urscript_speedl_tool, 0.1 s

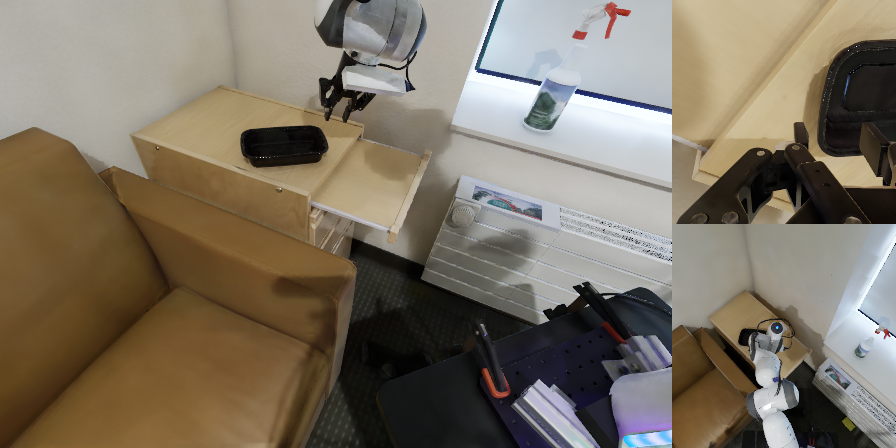R 26 383 762, -25 95 19, -94 -20 -28, 45. Camera 504, 5 71 71, 100 -6 0

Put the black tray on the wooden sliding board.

speedl(in_tool([-0.003, 0.000, -0.003, -0.02, -0.01, 0.01]), a=5)
rq_move(126)
